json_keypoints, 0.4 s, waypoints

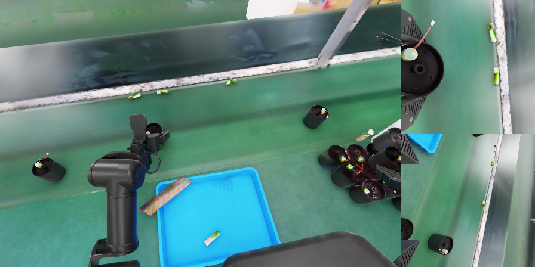R 267 -449 278, 74 32 -59, 39 -92 -1, 108. L 600 179 52, 70 -6 -71, -9 -100 0, 74. Camera 142 73 784, 49 -10 -87, -19 -98 0
{"right": {"points": [178.6, -487.2, 349.0, 242.4, -390.0, 278.6, 292.0, -507.7, 276.8]}, "left": {"points": [515.0, 187.1, 136.3, 595.2, 132.4, 51.4, 604.0, 226.3, 51.7]}}

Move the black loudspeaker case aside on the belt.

{"left": {"points": [514.1, 186.3, 156.1, 596.1, 151.4, 71.4, 601.2, 204.9, 71.3]}}
